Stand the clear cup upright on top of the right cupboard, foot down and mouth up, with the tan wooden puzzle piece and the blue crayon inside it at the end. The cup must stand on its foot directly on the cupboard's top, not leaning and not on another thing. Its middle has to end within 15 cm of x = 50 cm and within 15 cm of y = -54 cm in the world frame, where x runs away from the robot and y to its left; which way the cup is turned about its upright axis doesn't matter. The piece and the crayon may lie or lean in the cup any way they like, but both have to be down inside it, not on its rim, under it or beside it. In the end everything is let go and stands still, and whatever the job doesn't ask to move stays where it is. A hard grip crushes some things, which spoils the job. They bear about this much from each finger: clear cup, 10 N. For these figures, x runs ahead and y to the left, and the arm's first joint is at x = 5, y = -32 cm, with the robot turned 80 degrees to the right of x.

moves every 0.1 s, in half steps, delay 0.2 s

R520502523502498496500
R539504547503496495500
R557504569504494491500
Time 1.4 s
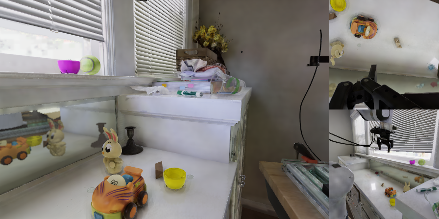C508 R487461327478596482485478404088e621395323

R555502564504494493500
R562500565504492493500
R567500567504490493500
R575500573504490491500
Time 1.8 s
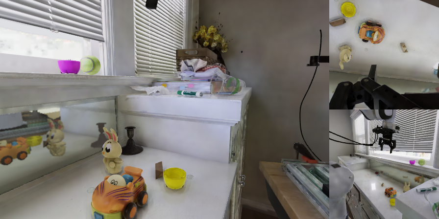C508 R492463335482597483485480403088e622395324

R563500561504492493500
R565500562504492493500
R569502564504490491500
R573504573505490489500
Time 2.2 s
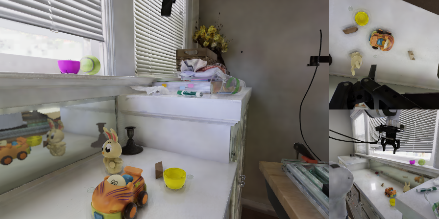C508 R500463344487598483487482403088e625396324

R562502560504492493500
R562502560504490493500
R566502565504490491500
R573504573505488489500
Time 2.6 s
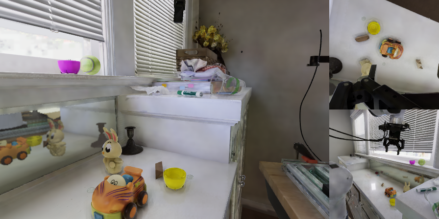C508 R508464354492598485489484402088e626396324

R561500557504490493500
R562500560504490491500
R564500564504490491500
R571502572505488489500
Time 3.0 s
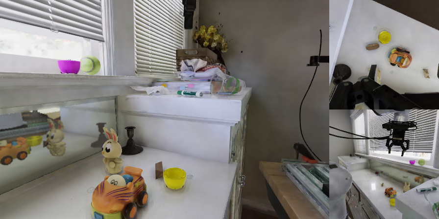C508 R516466363497599486492486401088e627397324

R558498558504490491500
R559498561504490491500
R562498565505490489500
R569498573504488487500
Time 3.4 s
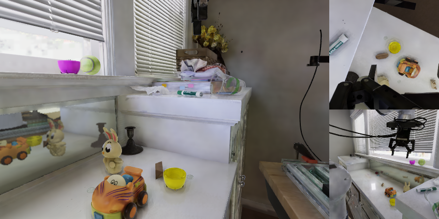C508 R524467372503599489496489401088e628397324

R555496559503490490500
R555498564504490488500
R557500569504490487500
R564502577505488485500
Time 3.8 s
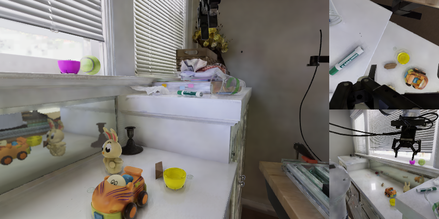C508 R532469380508599491499491400088e628397324

R551502564502490487500
R552504566503490486500
R556504571504488484500
R563506579505486480500
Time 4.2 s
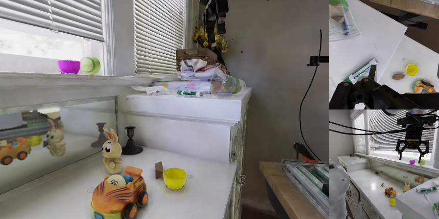C508 R540470389514599494503494400088e628397325

R551504564504490484500
R552506566504488484500
R554508570505488482500
R562510578506486479500
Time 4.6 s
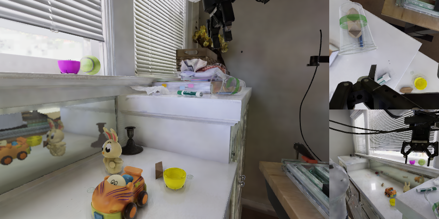C508 R547473398521598498508496400088e626396326

R550508565504488484500
R549512567505486482500
R551516573505484480500
R553520578506484479500
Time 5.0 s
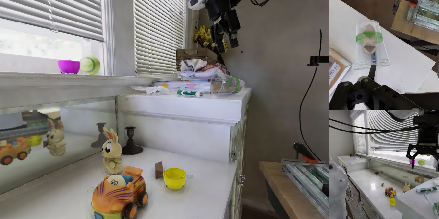C508 R555475407530595502513498401088e623395327

R543518566506486483500
R535522560504490487500
R530522551504492491500
R528522547503492495500
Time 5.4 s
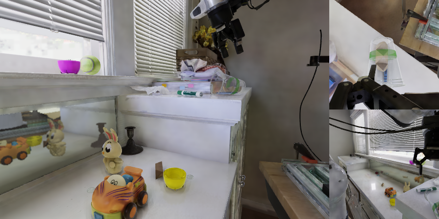C508 R563478415539592506519499402088e620395328

R526520542502494496500
R522518536503494499500
R521516530
R518514527503494499500
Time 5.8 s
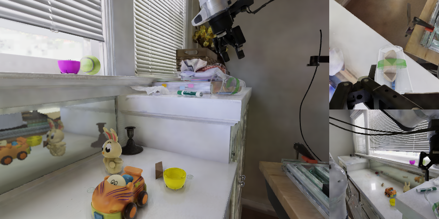C508 R566481420543590508521499402088e617394330

R517512524
R515512523
R515512523
R513510522
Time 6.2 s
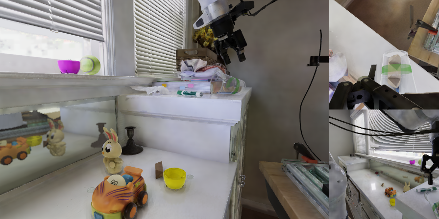C508 R568483423543590509522499402088e617394330

R511506519
R508504515
R504502513
R505502512
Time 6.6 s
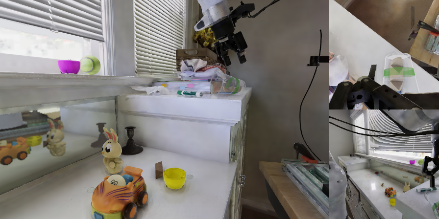C508 R569484424543590509522499402088e616394331

R505502512
R506502510
R504502506
hold
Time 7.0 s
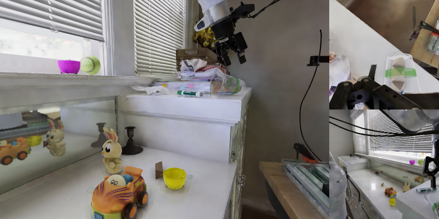C508 R570485425543590510523500403088e616394331

hold
hold
hold
R497504496501500498480
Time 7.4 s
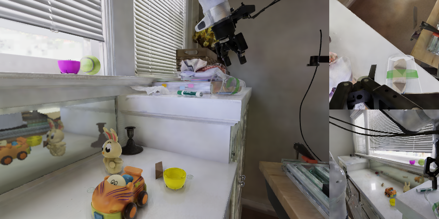C508 R570485426543590510524500403088e616394330

R496508494501502498480
R496512491501502498483
R494514490501504498493
R492516489
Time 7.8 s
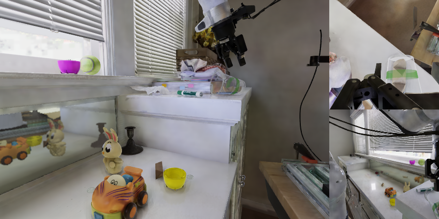C508 R570485425543590510524500403071e616394331

R491518491
R492518494
R492516494
R494516495
